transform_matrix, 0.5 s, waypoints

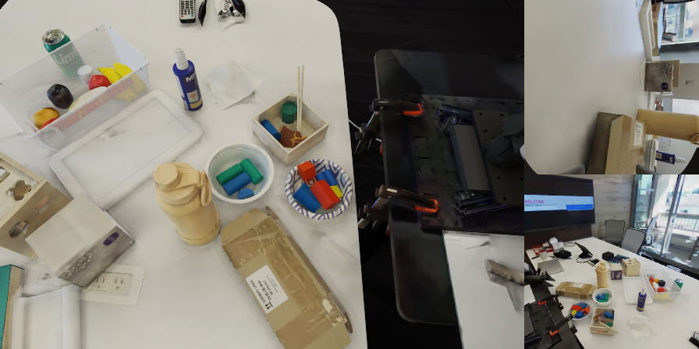R 264 378 70, 89 -22 -41, 37 -21 91, 55. Camera 424 341 723, 3 -45 -89, -100 -7 0
matrix: 0.282 0.368 0.886 0.264 0.953 -0.211 -0.216 0.378 0.107 0.905 -0.411 0.070; gripper: 0.055

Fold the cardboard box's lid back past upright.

matrix: 0.281 0.314 0.907 0.266 0.952 -0.213 -0.221 0.383 0.124 0.925 -0.359 0.059; gripper: 0.054
